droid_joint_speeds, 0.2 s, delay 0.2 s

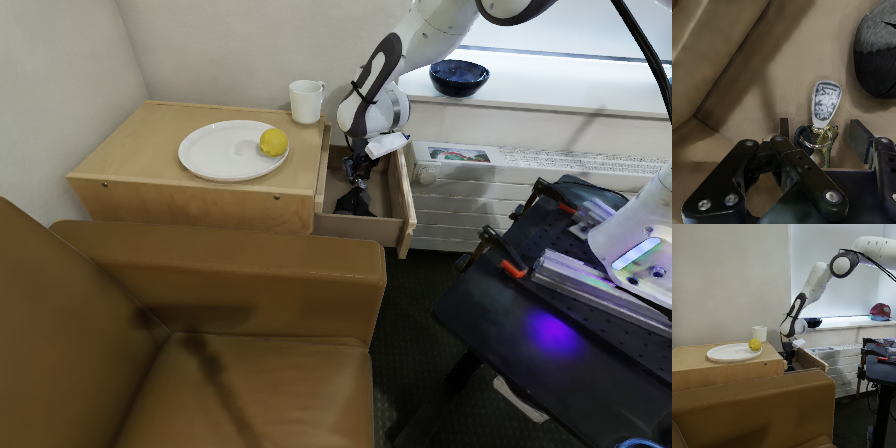R joints 10 73 -11 -84 25 154 -11, 639 -17 35, -1 0 -100, 12 99 0, 57. Camera 90 630 662, 50 -51 -70, -67 -74 6

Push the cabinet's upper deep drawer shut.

[0.08, -0.63, -0.08, -0.57, -0.04, -0.07, -0.02, 0.35]
